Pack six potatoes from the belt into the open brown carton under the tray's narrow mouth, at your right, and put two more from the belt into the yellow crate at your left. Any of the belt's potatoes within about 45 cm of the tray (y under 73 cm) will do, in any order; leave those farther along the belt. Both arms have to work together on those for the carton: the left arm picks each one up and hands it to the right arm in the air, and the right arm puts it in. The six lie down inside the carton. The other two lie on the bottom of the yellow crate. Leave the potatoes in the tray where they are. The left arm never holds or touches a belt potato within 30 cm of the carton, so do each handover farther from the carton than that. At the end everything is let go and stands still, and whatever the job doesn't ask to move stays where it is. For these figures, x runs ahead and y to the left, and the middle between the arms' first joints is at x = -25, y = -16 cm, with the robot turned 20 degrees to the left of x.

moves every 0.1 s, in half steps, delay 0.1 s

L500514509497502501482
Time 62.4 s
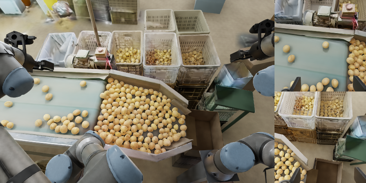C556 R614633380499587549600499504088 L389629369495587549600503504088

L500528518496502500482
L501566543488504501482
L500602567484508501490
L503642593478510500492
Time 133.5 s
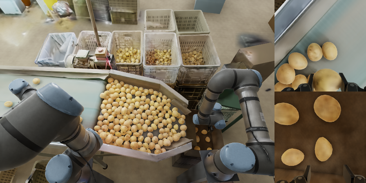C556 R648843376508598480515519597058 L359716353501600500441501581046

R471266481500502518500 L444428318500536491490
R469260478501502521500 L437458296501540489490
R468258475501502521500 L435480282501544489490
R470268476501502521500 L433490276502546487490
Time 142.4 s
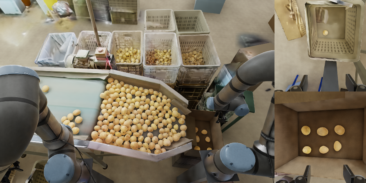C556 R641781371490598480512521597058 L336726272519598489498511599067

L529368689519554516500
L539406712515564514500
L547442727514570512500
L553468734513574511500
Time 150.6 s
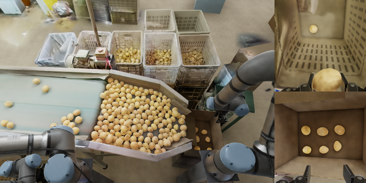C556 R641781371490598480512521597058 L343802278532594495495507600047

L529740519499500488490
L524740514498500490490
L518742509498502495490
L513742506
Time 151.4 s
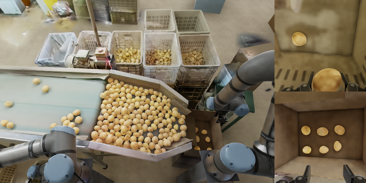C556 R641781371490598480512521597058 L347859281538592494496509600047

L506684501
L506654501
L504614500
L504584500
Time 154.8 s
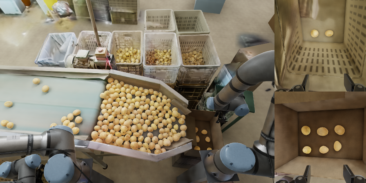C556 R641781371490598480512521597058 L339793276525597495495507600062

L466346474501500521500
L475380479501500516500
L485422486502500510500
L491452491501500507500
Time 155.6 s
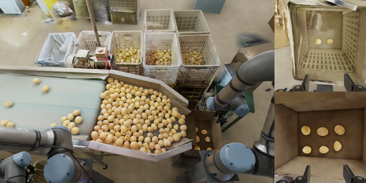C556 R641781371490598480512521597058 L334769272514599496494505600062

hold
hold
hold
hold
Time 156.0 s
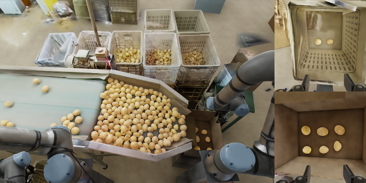C556 R641781371490598480512521597058 L334769272514599496494505600062

hold
hold
hold
hold
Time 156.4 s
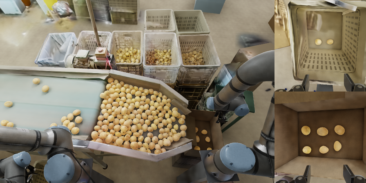C556 R641781371490598480512521597058 L334768272514599496494505600062

hold
hold
hold
hold
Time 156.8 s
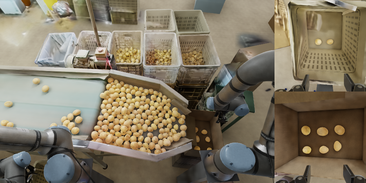C556 R641781371490598480512521597058 L334769272514599496494505600062

hold
hold
hold
hold
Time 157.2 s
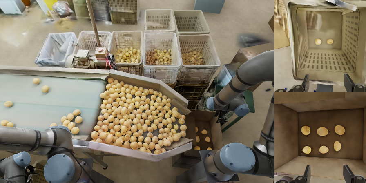C556 R641781371490598480512521597058 L334769272514599496494505600062

done
